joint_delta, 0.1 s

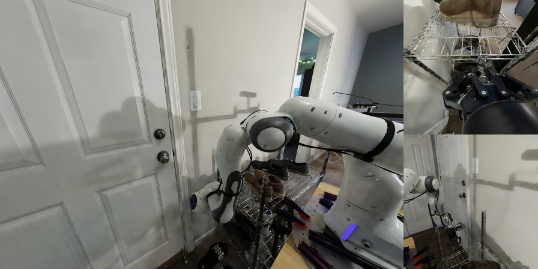R joints 40 66 -5 -97 -36 120 -16, 424 137 -153, -8 -77 -64, -100 10 0, 35. Camera 55 600 525, 79 -54 -27, -57 -82 -4

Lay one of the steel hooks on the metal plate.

R496504496493496514503501
